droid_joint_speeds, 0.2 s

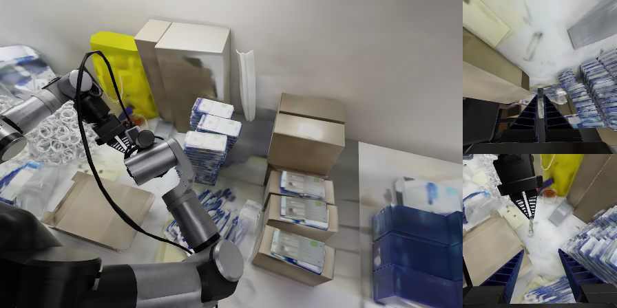R joints -33 -39 27 -121 -50 74 -90, 399 -44 223, 39 55 -74, 80 -60 -2, 74. L joints -67 21 -14 -31 64 93 23, 447 79 157, -17 -48 -86, 87 -48 9, 13. Camera 44 -438 918, 55 17 -82, 29 -96 0

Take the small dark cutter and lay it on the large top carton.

[-0.33, 0.37, 0.30, 0.32, 0.13, 0.04, -0.05, 0.28, 0.00, 0.00, 0.00, 0.00, 0.00, 0.00, 0.00, 1.00]
